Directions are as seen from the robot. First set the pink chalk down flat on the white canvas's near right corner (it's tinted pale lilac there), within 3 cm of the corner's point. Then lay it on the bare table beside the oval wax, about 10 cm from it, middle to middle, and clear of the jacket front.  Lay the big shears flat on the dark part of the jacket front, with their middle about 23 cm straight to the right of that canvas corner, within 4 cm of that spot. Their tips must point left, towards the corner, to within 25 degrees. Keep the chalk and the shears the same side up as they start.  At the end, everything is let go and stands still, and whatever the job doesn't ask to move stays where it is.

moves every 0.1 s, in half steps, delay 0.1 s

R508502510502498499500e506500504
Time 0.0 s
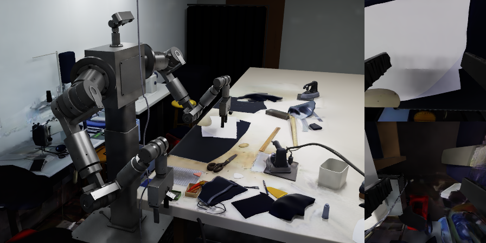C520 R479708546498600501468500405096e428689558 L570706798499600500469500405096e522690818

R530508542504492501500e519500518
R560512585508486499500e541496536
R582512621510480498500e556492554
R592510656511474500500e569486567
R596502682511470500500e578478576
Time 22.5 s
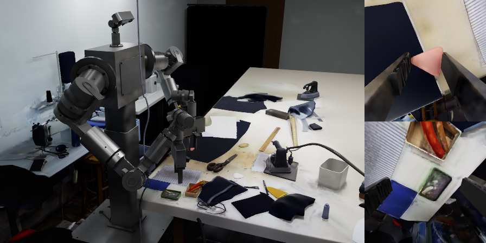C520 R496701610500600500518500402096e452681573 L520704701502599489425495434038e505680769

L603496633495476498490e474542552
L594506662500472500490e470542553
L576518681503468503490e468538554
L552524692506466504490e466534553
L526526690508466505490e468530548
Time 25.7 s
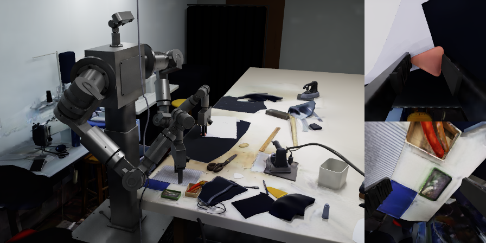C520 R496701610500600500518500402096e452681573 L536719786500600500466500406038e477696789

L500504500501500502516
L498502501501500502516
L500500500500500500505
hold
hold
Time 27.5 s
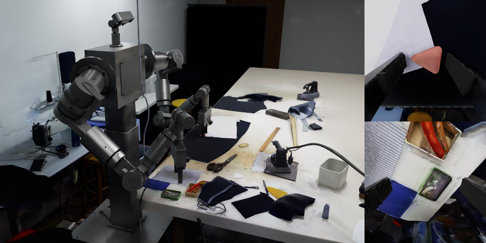C520 R496701610500600500518500402096e452681573 L536719786500600500466500406053e478696789

L500506500
hold
L500500500500500500477
L500500500500500500477
L500500500500500500493
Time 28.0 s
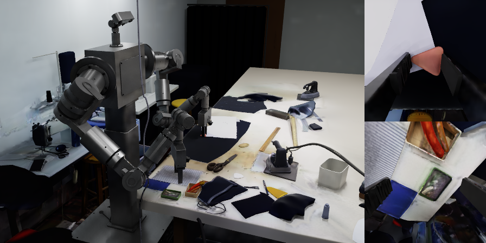C520 R496701610500600500518500402096e452681573 L536720786500600500466500406038e477696790

L500500500500500500493
L500500500500500500493
L500490500
L502480499
L507478495
L511478494
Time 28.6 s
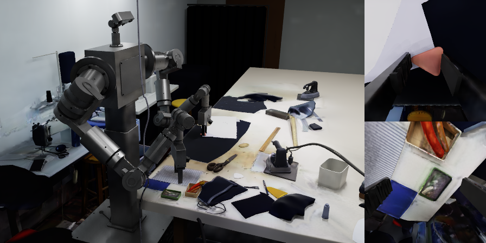C520 R496701610500600500518500402096e452681573 L537717786499600500466500406038e480696788

L514480493
L516482492
L514482493
L514482491
L509490495
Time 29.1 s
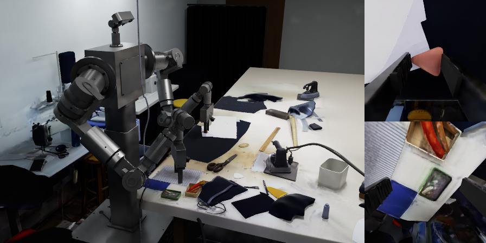C520 R496701610500600500518500402096e452681573 L540712784500600500466500406038e486694785

L504498499
hold
hold
L507498495500504500490e504500499
L522498479499512498490e513496495
L543498459501524496504e526492489
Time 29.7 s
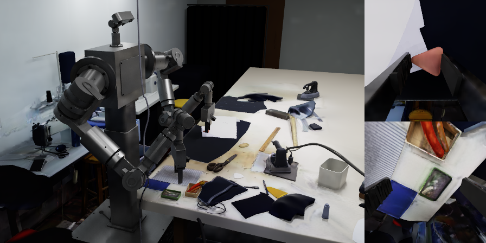C520 R496701610500600500518500402096e452681573 L543712781500600500462500407038e490693784

L559498440501534496500e539486484
L572496423501542496490e550482480
L581494411502548495490e560476478
L584494404502552495504e566470476
L583494400502556495500e568464476
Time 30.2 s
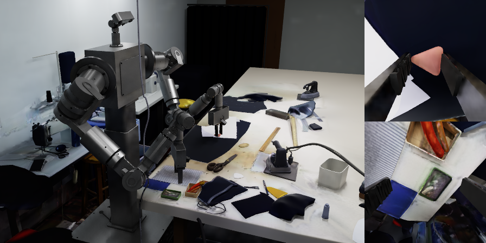C520 R496701610500600500518500402096e452681573 L561711762504600500430503428038e501688779

L581494401503556497490e571460474
L578494404502554499490e574454475
L572496412503550501504e573450478
L566500423504546501500e567448480
L559500434503542501490e562448482
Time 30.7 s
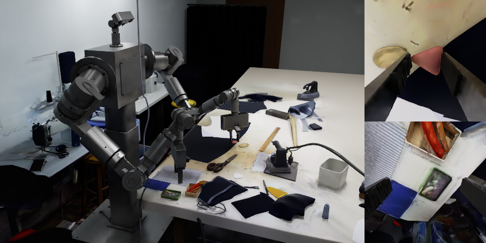C520 R496701610500600500518500402096e452681573 L583711733505600499403505478038e522675773

L551500447501538504490e558448485
L546500462502530506490e551450488
L541500472502524506490e543454491
L533496480501518502490e534462494
L523498487501512502504e522474496
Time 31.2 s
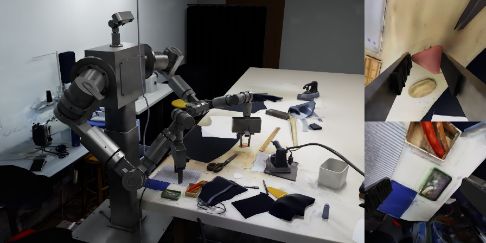C520 R496701610500600500518500402096e452681573 L595712722501600500400501505038e534664769

L513500495501508502500e514484497
L506498498500502500490e504494501
hold
L500500500500500500504
hold
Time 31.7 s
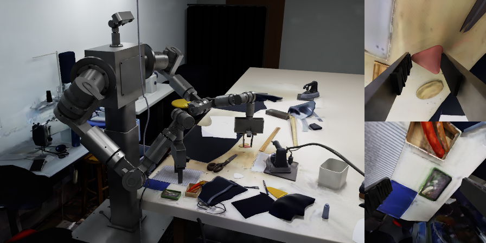C520 R496701610500600500518500402096e452681573 L596712722500600500400500508038e537661769

L500500500500500500490
L502510499
L504520501500500500504
L504524501
L502524499500500500490
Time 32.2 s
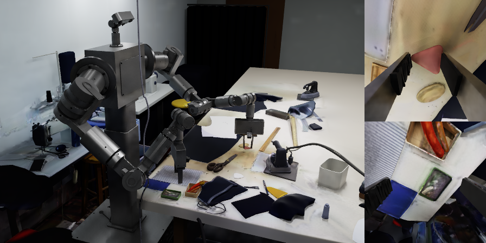C520 R496701610500600500518500402096e452681573 L597714721500600500400500508038e537661769

L500522500
L501522502
L500516500
L498512501
L498506501500500500516
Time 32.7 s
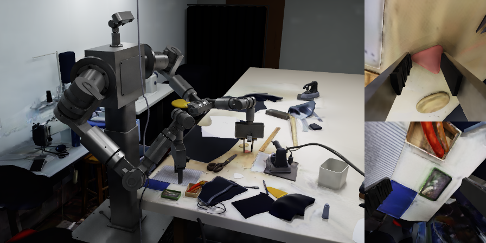C520 R496701610500600500518500402096e452681573 L597720721500600500400500508038e536662770

L500502500500500500516
L500500500500500500505
hold
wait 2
L500490500
L500480500
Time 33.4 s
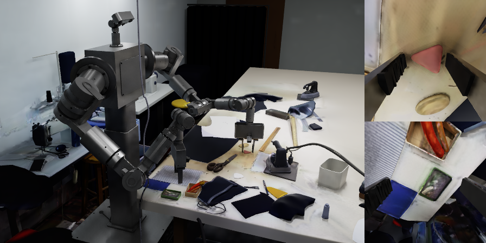C520 R496701610500600500518500402096e452681573 L597719722500600500400500508053e536662770

L502478499
L502478499
L500478500
L499478498
L499478498
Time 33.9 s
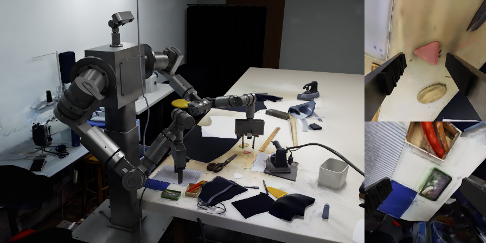C520 R496701610500600500518500402096e452681573 L597714722500600500400500508053e537661769

L500476500
L500486500
hold
hold
hold
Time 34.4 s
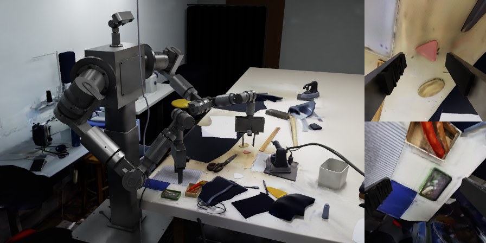C520 R496701610500600500518500402096e452681573 L597710722500600500400500508053e535659765

L462502448500516500500e482494475
L369500343500550500500e441484424
L294492287500570500500e406472394
L325490340500556500500e419474417
L424494438500522500500e466486465
L486498490
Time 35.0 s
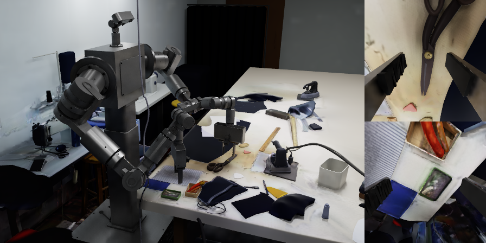C520 R496701610500600500518500402096e452681573 L562709685500600500412500548053e522656751

hold
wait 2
L500512500502504499500
L498522501502506499500
L496524501500506500500
L496526501500506500500
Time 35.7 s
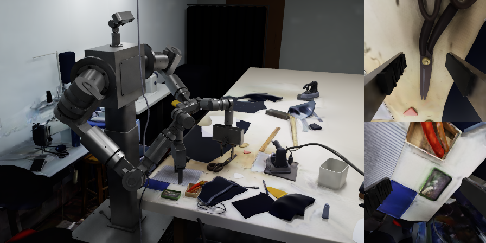C520 R496701610500600500518500402096e452681573 L562713685500600500414500551053e521656751

L498526501500506500500e509506514
L498524501500506500500e514506514
L501524504
L501524502
L500518500
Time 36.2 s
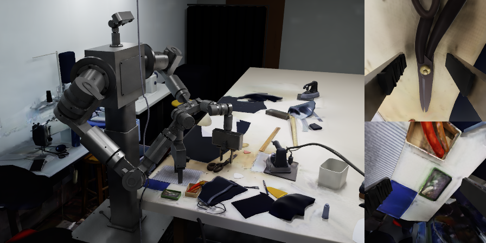C520 R496701610500600500518500402096e452681573 L561719685500600500416500554053e522658754

L498512501
L501506502
L501502502e508498505
L500500500500500500460
L503500501500500500460
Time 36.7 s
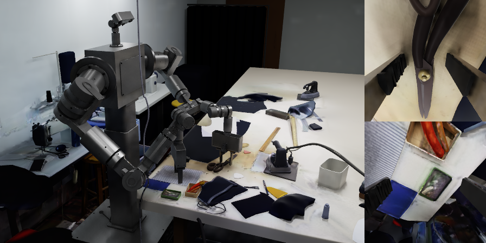C520 R496701610500600500518500402096e452681573 L561721685500600500416500554028e523659754

L500500500500500500472
L500500500500500500473
L500500500500500500473
hold
L500490500
L500478500
